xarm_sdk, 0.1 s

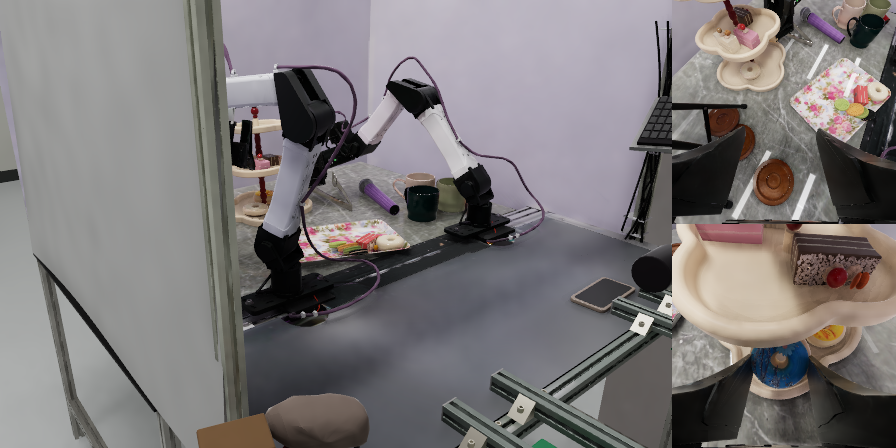R 482 -58 80, 22 95 -20, 98 -22 0, 63. L 250 270 247, 45 -83 -34, -88 -47 0, 85. Camera -881 879 583, 73 -58 -36, -62 -78 0
right.set_servo_cartesian([481.7, -58.2, 80.3, -178.9, -78.3, 76.1])
right.set_gripper_position(618)
left.set_servo_cartesian([249.9, 269.6, 247.1, -179.3, -70.1, -62.3])
left.set_gripper_position(828)

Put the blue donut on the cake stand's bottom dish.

right.set_servo_cartesian([492.0, -47.6, 62.4, -180.7, -78.0, 75.6])
right.set_gripper_position(553)
left.set_servo_cartesian([250.1, 269.6, 247.2, -179.6, -70.2, -62.0])
left.set_gripper_position(838)
